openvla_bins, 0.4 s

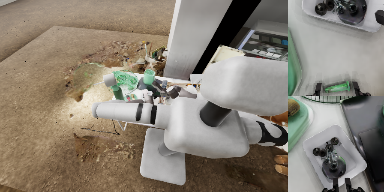R 83 -3 1014, -56 11 82, 57 -67 48, 10. L 42 118 969, 5 27 96, 97 -23 1, 50. Camera 891, 0 -55 -84

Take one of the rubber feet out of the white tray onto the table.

128 128 128 128 128 128 34 127 112 112 128 128 128 171
